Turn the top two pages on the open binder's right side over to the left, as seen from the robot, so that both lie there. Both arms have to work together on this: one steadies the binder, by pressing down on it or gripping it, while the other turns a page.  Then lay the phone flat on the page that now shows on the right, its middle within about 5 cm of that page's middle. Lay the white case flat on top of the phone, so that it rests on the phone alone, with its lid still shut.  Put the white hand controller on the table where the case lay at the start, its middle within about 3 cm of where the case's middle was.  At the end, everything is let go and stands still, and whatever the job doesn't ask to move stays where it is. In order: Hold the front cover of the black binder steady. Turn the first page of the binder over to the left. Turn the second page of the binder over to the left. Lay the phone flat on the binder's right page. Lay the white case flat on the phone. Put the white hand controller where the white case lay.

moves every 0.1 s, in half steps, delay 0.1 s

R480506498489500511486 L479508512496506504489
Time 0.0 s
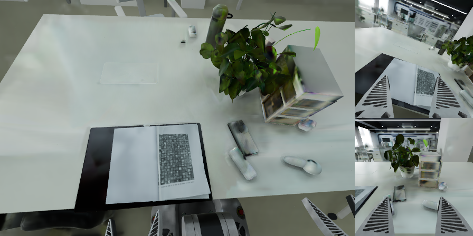C561 R613614250494535593600499507119e601574087 L481616238494537593594470519119e508573078

R460514497478500524486 L458514527492510505489
R448510498474498530480 L455508541492514505481e415592556
R450506500474498528487e566606577 L458504545491514507489e399584562
R448502504476500528479e588626613 L455510543489514509482
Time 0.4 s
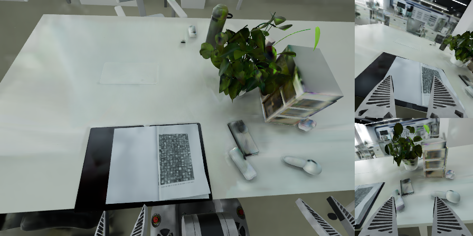C561 R606617249488548587599516506094e599584095 L472619242498543590595474515097e498584085

R442512498470496530487e534650679 L453510542491514509489
R428514494465494533481e534646703 L452510544491516507482
R418512494465492537488e570616682 L453512542491516507489
R408510491463490539482e630574632 L451510540489514507482e389504562
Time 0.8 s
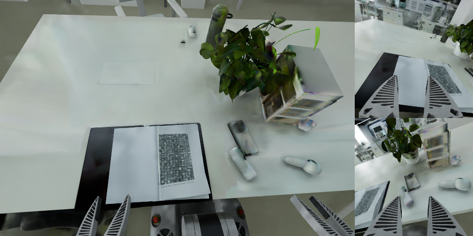C561 R600620249481556581595533499066e608599109 L462623249504550586598480507073e480595098

R403512486461490543489e681534596 L451512538489514509489e388486553
R403520482458494549486e671512571 L443516538489512511482
R406536477456498551492e634500551 L447516538489514509489
R415546477460502545490e575492522 L447514536489514509483e402452549
